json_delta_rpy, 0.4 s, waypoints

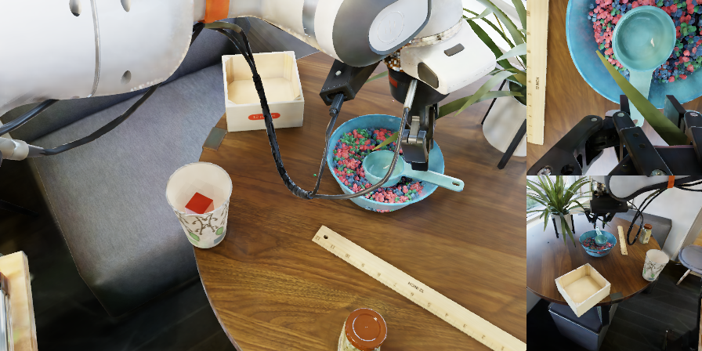R 755 49 110, 19 -18 -97, 66 75 -1, 38. Camera 394 -283 639, 21 56 -80, 94 -35 0

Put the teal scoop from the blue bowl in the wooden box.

{"arm": {"position": {"x": -2.5, "y": -0.5, "z": -39.7}, "rotation": {"roll": 0.2, "pitch": -0.1, "yaw": -0.4}, "grip": 0.43}}
